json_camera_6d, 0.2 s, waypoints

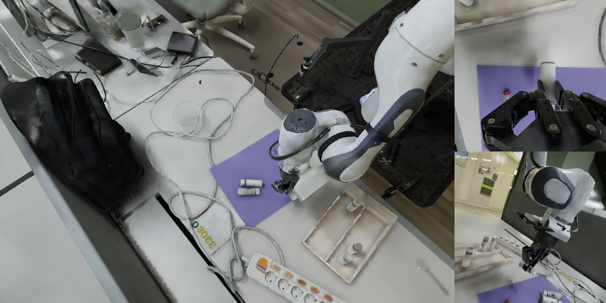R 199 119 935, 11 56 82, -83 51 -24, 22. Camera 983, -1 -46 -89
{"arm": {"position": [0.199, 0.119, 0.935], "rotation": [0.555, 0.654, -0.515, -0.825, 0.513, -0.238], "gripper": 0.022}}

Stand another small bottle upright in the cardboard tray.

{"arm": {"position": [0.244, 0.117, 0.893], "rotation": [0.581, 0.749, -0.318, -0.812, 0.504, -0.296], "gripper": 0.000}}
